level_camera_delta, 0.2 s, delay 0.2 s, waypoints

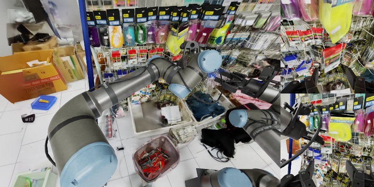R 416 377 462, -68 13 72, 73 0 68, 72. L 231 394 586, -2 57 82, 100 0 2, 64. Camera 1274, 2 75 66, 100 -2 0

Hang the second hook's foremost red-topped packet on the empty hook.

R500500499500500500501 L502455436501500499501
